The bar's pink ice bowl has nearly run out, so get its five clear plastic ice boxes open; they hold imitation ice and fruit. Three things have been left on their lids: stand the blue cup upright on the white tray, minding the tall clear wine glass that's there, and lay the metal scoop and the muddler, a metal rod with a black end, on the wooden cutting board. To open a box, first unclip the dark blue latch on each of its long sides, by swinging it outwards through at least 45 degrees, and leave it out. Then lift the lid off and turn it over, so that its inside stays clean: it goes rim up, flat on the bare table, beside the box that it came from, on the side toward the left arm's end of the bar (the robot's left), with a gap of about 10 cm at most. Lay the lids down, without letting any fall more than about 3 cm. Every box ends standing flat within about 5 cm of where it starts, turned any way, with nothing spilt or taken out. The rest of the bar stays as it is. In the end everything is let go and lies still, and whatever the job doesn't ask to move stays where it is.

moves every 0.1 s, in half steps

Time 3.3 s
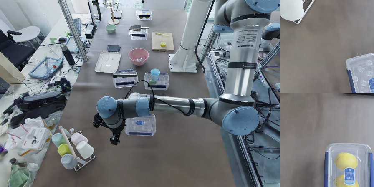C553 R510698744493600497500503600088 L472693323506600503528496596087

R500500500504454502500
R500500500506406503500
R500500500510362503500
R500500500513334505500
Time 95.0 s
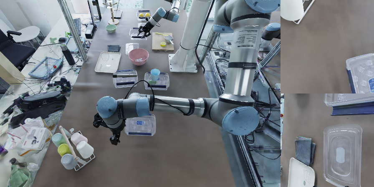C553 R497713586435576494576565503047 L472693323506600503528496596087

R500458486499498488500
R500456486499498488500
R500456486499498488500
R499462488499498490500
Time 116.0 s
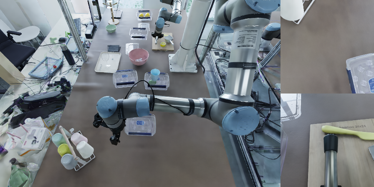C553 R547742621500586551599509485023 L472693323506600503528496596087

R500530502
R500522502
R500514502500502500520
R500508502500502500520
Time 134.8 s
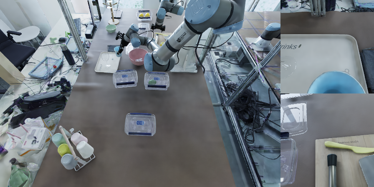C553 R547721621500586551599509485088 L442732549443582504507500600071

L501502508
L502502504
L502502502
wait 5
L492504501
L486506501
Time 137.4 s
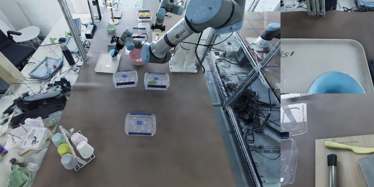C553 R547721621500586551599509485088 L429742551443582504506500600071

L498502500500500500517
L500502498500500500517
L500502498500500500517
hold
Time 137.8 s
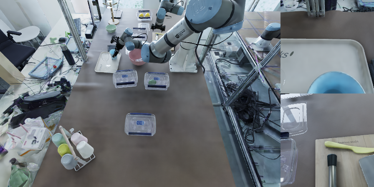C553 R547721621500586551599509485088 L429742551443582504506500600088

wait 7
L504494500
L508488499
L516478498
L522472498
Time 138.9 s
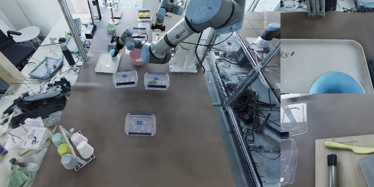C553 R547721621500586551599509485088 L430741551443582504507500600088

L526466497
L522472498
L524470497
L524470499
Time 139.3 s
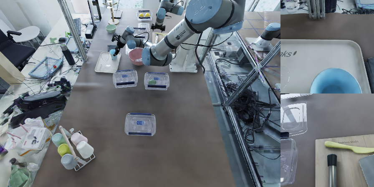C553 R547721621500586551599509485088 L432737550443582504507500600088

L526466499
L522470500
L524468499
L524468497
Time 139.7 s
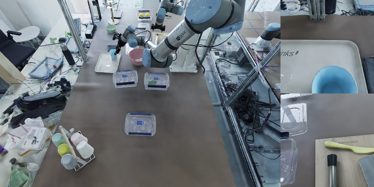C553 R547721621500586551599509485088 L435733550443582504507500600088

L526466497
L524470497
L524468497
L524466497
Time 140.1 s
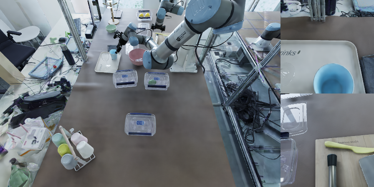C553 R547721621500586551599509485088 L438729550443582504507500600088

L524464499
L524466499
L520462500
L516460498
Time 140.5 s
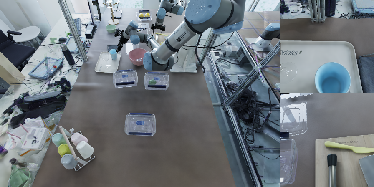C553 R547721621500586551599509485088 L441725550443582504507500600088

L512456499
L510454499
L508452499
L504454498
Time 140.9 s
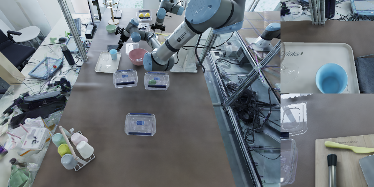C553 R547721621500586551599509485088 L443719550443582504507500600088

L502454496500500500460
L502454496502500498460
L500452496502500498460
L499450494
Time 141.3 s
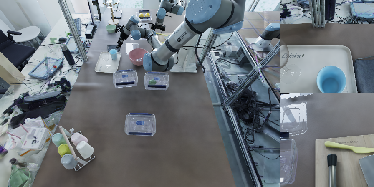C553 R547721621500586551599509485088 L443714550443582504507499600072

L499452494502502498460
L499454492506504495468
L501454488511508491483
L501460488511508491485
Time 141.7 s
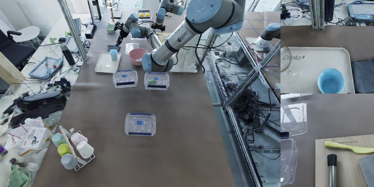C553 R547721621500586551599509485088 L443708549445583507508497600040

L503464488513510489489
L503468488513510491500
L501474490509508491500
L501480492507506493500
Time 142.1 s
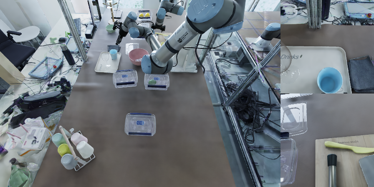C553 R547721621500586551599509485088 L444705548449585513512492599032

L499486494506504495500
L500490496
L498494498
L498496498
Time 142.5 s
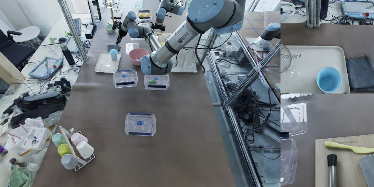C553 R547721621500586551599509485088 L444704547450585515513490599032

hold
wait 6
L500506496502498500500
L498520482508498495500
L496540462517496488500
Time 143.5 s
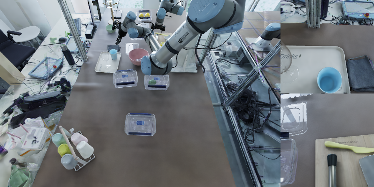C553 R547721621500586551599509485088 L443704547451585517513488598032

L495562434526494481500
L498580404535494474500
L504592373543494467500
L517594343548494463500
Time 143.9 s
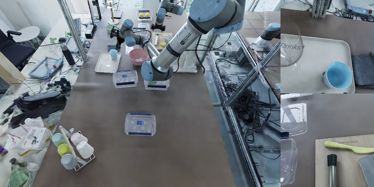C553 R547721621500586551599509485088 L443713536459587527509474596032

L533588315552496458500
L550576293551498454500
L569562279549500454500
L586546274543504455500
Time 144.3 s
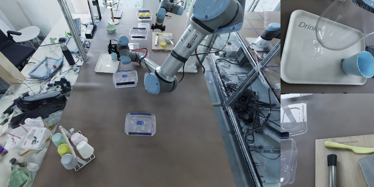C553 R547721621500586551599509485088 L448723513474585546501453588032

L597530276538506458500
L599518294532506462500
L592510323525506467500
L572504366518506476500
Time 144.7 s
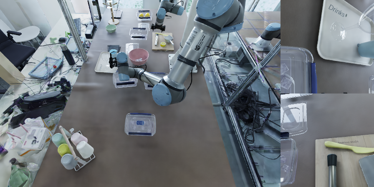C553 R547721621500586551599509485088 L459725489489581558494441580032

L549502412510504485500
L531502448505502491500
L515502472
L509502487
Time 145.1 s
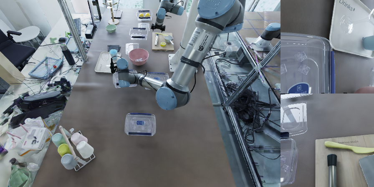C553 R547721621500586551599509485088 L464726480493579561492439579032

L504500496
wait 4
L498504502
L498506502
L498510504
L499512506
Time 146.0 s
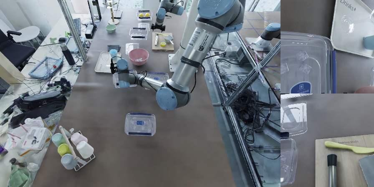C553 R547721621500586551599509485088 L464726480493579561492439579032

L499512506
L501512506
L501512506
L501512506
